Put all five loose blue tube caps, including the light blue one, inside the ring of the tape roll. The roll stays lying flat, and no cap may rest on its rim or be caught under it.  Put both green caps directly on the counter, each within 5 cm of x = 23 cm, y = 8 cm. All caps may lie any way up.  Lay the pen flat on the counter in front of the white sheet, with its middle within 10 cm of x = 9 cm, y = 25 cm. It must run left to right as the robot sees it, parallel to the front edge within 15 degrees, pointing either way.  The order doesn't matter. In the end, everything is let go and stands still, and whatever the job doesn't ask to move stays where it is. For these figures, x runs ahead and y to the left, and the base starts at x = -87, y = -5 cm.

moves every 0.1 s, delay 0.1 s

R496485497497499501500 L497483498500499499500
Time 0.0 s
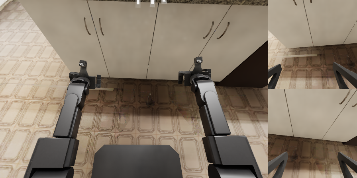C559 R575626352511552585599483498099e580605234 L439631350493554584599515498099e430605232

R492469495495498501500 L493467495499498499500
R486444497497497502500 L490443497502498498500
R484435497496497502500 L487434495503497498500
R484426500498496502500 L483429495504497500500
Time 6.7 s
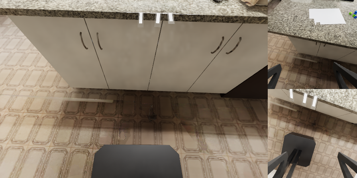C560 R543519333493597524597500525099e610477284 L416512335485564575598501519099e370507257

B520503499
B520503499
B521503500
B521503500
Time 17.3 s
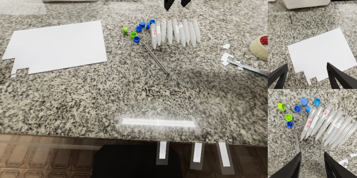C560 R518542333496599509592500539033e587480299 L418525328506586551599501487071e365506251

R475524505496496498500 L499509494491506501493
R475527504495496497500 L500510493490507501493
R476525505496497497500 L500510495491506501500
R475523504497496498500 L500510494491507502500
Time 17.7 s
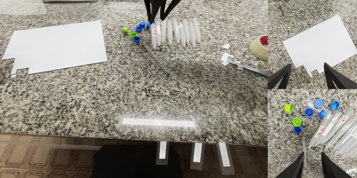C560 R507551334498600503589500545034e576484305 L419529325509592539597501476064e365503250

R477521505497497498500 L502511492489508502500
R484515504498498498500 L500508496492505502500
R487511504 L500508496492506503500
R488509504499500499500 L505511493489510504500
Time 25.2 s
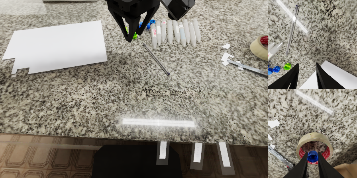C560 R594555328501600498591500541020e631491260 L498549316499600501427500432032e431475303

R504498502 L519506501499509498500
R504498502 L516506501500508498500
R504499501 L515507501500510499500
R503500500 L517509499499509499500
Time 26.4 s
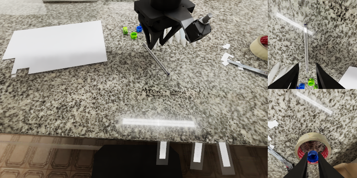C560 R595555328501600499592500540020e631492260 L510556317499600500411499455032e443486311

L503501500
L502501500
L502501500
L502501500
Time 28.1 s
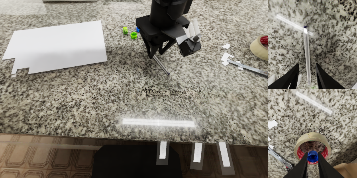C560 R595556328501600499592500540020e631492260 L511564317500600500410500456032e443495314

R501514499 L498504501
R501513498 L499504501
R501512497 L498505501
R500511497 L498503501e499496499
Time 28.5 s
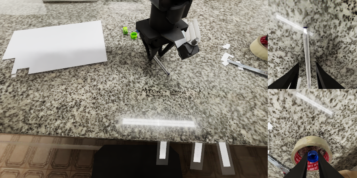C560 R596560329500600500592500540020e631494261 L511566317500600500410500456032e443497314

R500510497 L498502500e499494498
R499506497499499500514 L497501501501499501467
R499504497499499500506e502505500 L495502500500500502467
R499503497499499500505e502504500 L495501499500500502483
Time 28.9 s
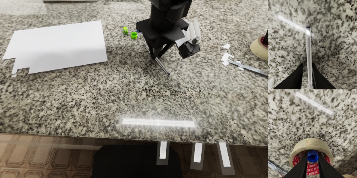C560 R596562329501600500592499540026e632494261 L511566318502600500410502456006e443496314

R498502498 L496501500501500501494
R497499499 L496502500500500501494
R497499499 L497501499500500501494
R499490497 L497494499
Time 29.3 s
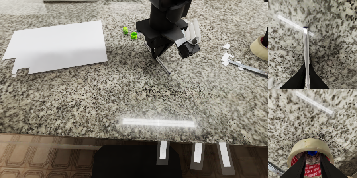C560 R596563328500600499592500539026e632495260 L511566318502600500411501455006e443495314

R501482496 L497487499
R488475502501494501500 L499478499
R473474505501488501500 L502470500
R464481509502484500500 L490474496501495499494
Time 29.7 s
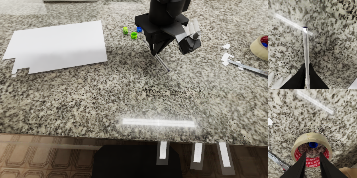C560 R594557327500600498590501544026e631493261 L510560318500600500411500455007e442490312

R456487511502481500500 L477480491501490499494
R468493506500486500500 L476488491500494500494
R468497505500486500500 L475493488500493500494
R464500506499484500500 L474496483500488499494
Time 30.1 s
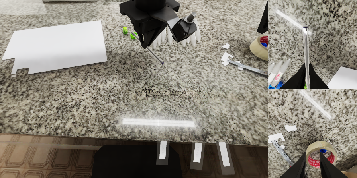C560 R583553331501600500579499562026e626490268 L502556316500600501419501442007e434482307

R468501505499487499500e481487522 L474495484500492500494
R468500506499487500504e480487522 L473496485499491500494
R468500505499484499500 L473497484500487499494
R472498507500488499500 L476497485500491499494
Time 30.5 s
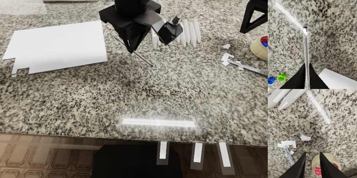C560 R570553333501600499564500577029e621487275 L491556311500600501431501428007e424479302

R472499508500489499500 L474496484499491499494
R467500509500485500500 L472497483500488499494
R471500508500488500500 L475496485500491500494
R471500509500489500500e475490520 L475496484499491499494
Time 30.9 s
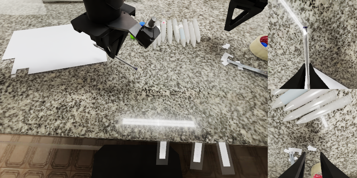C560 R559553335501600499550500587029e613485282 L479556306500600501443500418007e412477296

R467500510499485500500e471490522 L473497484500488499494
R473500508499488498500 L477496485500491499494
R472498509500489499506 L476497485500490499494
R468500508500486500506 L474497484500487499494
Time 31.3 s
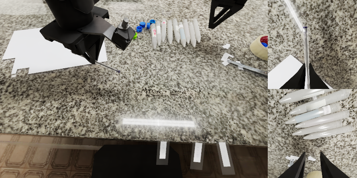C560 R550553338501600499533500594031e605483289 L469556303500600501458501409007e400477288

R470501508500489500500 L477497485500491499494
R470501508500488500500 L477497485500491499494
R467500510500485500500e467493518 L474497484500487499494e467512471
R471500509501489499500e468492515 L477497486500490498494e469513474
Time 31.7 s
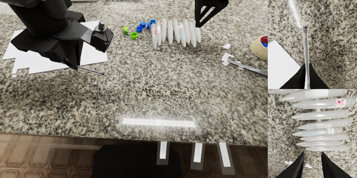C560 R538553340499600499514501599033e597482295 L458556298498600501476501403007e390479279

R472500509501489498500 L480500486500491497494
R468498510501485499500 L477501486500488499494
R473498511501489499500 L481500487500491499494
R469501509500489500500 L488500490500495498494
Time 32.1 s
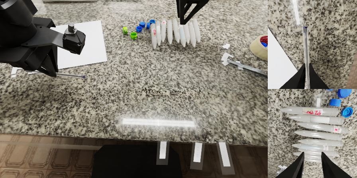C560 R527553343501600499497501600033e585481301 L447557293500600500492500400007e380484269

R466501509500485500500e463499514 L490501492501496499494
R470501508501489500500e466497511 L492500495501496499494e487513487
R471501509501489498500 L497498497e492510493
R471502510501486499500 L504498499
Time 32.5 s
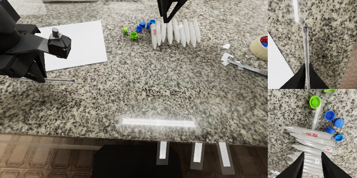C560 R517553344501600499477502597033e574482305 L444558291499600499497499400007e375487264

R472503511501491500500 L504497500
R473506505499491500500 L503497499
R477505505500491500500 L503497500
R476505506501492500500e474504506 L502498500
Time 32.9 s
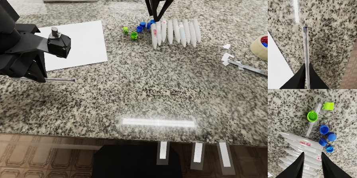C560 R509554348502600500464501593033e565484308 L444558291500600500496500400007e375488264

R479505503500493501500e476502504
R485503504501495499500
R491505504501497498500
R491506503500497499500
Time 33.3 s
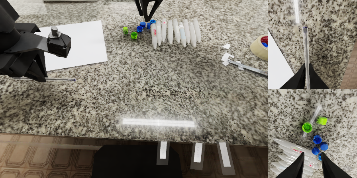C560 R503555349500600500457500590033e559485310 L445557291500600501496501400007e375488264

R490507501499497499500
R489507501500497500500
R488506501501496500500
R488505499500497500500
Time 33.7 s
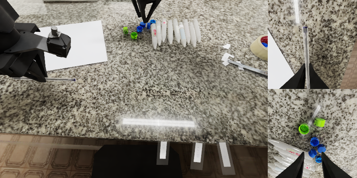C560 R502557350501600500454500589033e557486310 L445557291500600501496501400007e375488264

R490503499
R492501498
R494501499
R494501499
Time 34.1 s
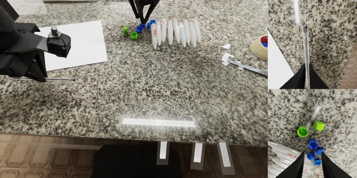C560 R501558350501600500453500588033e556487311 L445557291500600501496501400007e375488264

R494501499
R495501498
R497501499
hold
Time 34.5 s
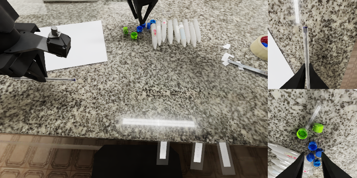C560 R499558350501600500453500588033e555488311 L445557291500600501496501400007e375488264

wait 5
R501504499500495500500
R502509498500491500500
R501513497498495501500
R502513499
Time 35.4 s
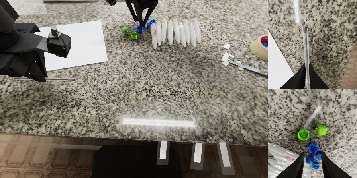C560 R499562349502600500445501584033e555491312 L445557291500600501496501400007e375488264

R503510501 L501506500
R503508501 L501513501
R503506501 L500515500
R502504500 L500513500
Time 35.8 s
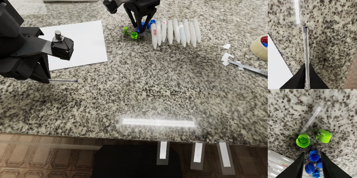C560 R499565349502600500444501583033e556494313 L445561292501600501496501400007e375489265

R503504501 L500510500
R503504500 L500509499
R503505500 L499508500e500507505
R503506500 L499508499e500507505
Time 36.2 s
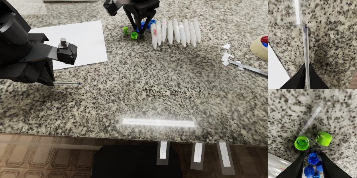C560 R499566349501600500444501583033e556495314 L445564292501600500497500400007e375491267

R504506499 L501505501
R504506499 L501503502
R505506499499500500467 L501503502501501501520
R505506499499500500467 L501501501501501501520
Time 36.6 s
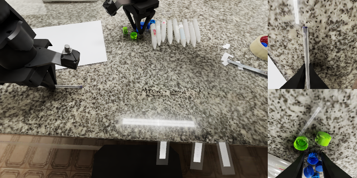C560 R498566349500600501444499583020e556496314 L445566292501600500496500400010e375493268

R505506498499501500480 L500501500500501500515
R505506498499501499481
R506505499499501499481
R505505498
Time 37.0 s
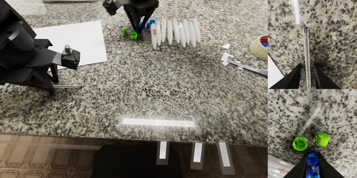C560 R498566349500600501444499583020e556496314 L445566292501600501496501400025e375493267

R505505499
R505497499 L500490500
R505490499 L500478500
R505480500 L497461505502499500526
R504470502 L493451510504499500526
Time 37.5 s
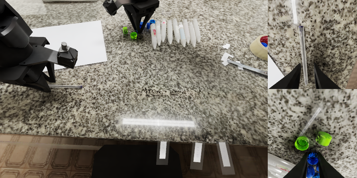C560 R499566348501600497445503583020e557493313 L445560290499600497494497400037e374491265

R514466501503504500490 L487454515504498499533
R525467498503508500490 L483460518504497498520
R530476495502507499490 L485469516503496498510
R531485492502508499490 L489477514503496498500e499488485
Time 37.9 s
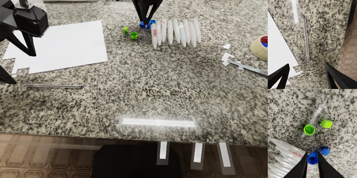C560 R507557348501600499454501589020e563486310 L439545293499600499493499400069e373486258

R529489487501509500490 L490481510502497499500e501487487
R536490485500510500490 L488483508501497500500
R525489490501506500490 L492489508
R524490490501506500490 L496493506501497499500
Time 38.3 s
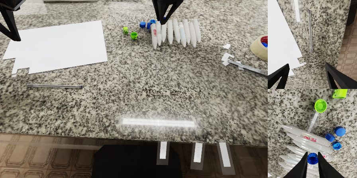C560 R520556345500600499467501594020e575482305 L437540295499600501493501400069e373484254

R527491489501509500490 L497495504
R536491486501511500490 L498496503
R526491491501507500490e529496486 L498496503e502492496
R523491489500506500490e527498486 L498496503e502492496
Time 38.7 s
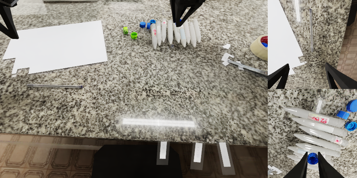C560 R532556342502600499481501598020e586481300 L437540295500600500494500400069e373483254

R524491488501509502490 L497495504
R532492486501510501490 L499497503
R523490490501506500490 L500498501
R521490490501506501490
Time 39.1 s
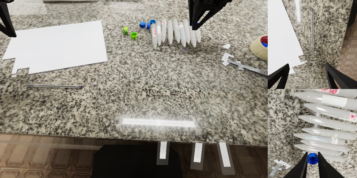C560 R543556338501600498494502600020e597482294 L436539296500600501496501400069e373482253

R526491489501510501490
R536490487501512501490
R524491492502507500490e525501480
R521491491501507500490e523503481
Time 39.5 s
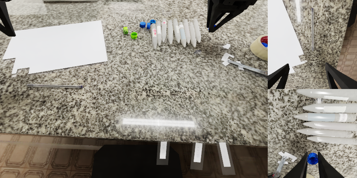C560 R555556335502600498509501600020e607482287 L436539296500600501496501400069e373482253

R523491489501509502490
R532493487501511502490
R522492491502507501490
R520490492502507501490
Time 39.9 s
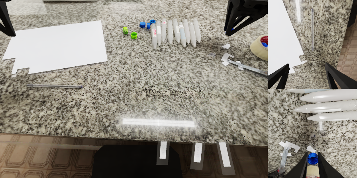C560 R565556331501600498523502597020e616485279 L436539296500600501496501400069e373482253

R526491490502509500490
R535491489502512501490
R523492492501508501490e519507478
R520492492501507501490e517508479
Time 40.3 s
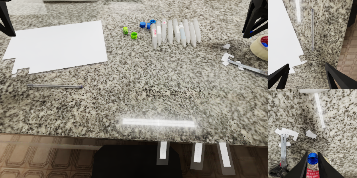C560 R578556328503600498537501593020e623487271 L436539296500600501496501400069e373482253

R522492491502509502490
R531494489502512502490
R521492493502507502490
R517492495502505501490
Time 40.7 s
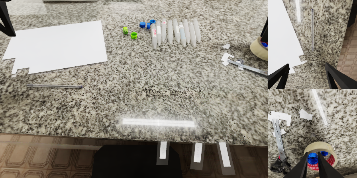C560 R588556325501600498549502587020e629490263 L436539296500600501496501400069e373482253

R517493496502506500490
R520493495502508500490
R517493496502507501490
R512493498503504501490
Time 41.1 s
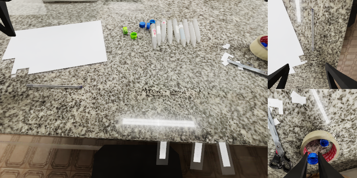C560 R594556322500600497556502583020e632492258 L436539296500600501496501400069e373482253

R507492500503502500490
R507492501503502500490
R507492501503502500490
R509494500502503500490
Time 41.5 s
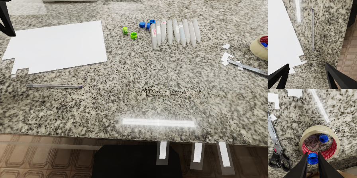C560 R596556321500600497558502582020e633493256 L436539296500600501496501400069e373482253

R509494500502503500490
R509493501503502500490e505505492
R509493501503503499490e505506492
R505494502503502501490
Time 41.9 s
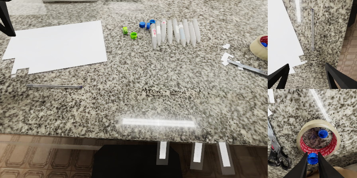C560 R599557320501600497560502580020e634495254 L436539296500600501496501400069e373482253

R502494503
R501493503
R501493503
R502493503
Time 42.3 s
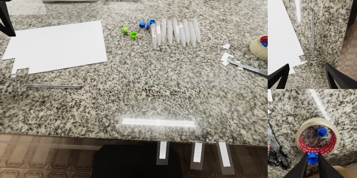C560 R599557320501600497560502580020e635496253 L436539296500600501496501400069e373482253

R501493503
R501494503
R502496502
R502496502
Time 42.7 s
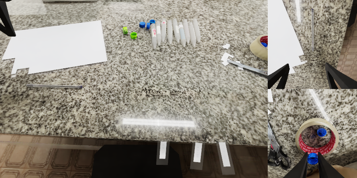C560 R599556320500600498560501580020e635496253 L436539296500600501496501400069e373482253

R501497501
R500497501
hold
hold
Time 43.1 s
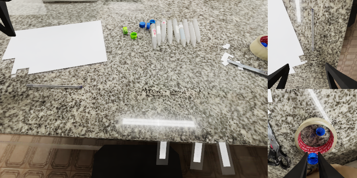C560 R600556321500600499561501579020e635496253 L436539296500600501496501400069e373482253

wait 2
R499504500
R497509501
R497514499
R497517497
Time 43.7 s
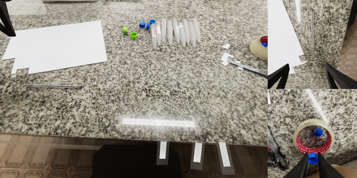C560 R600556322500600502561498579020e635496253 L436539296500600501496501400069e373482253

R497517496497499499490
R498514495497499499490
R497511495497499500514
R497509495497499500507
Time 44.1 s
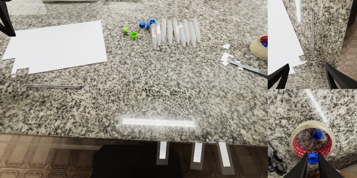C560 R600559322500600502561498579020e635496253 L436539296500600501496501400069e373482253

R497508495497499499506
R497508495497499499500
R497508495497499500500
R497508495497499500500
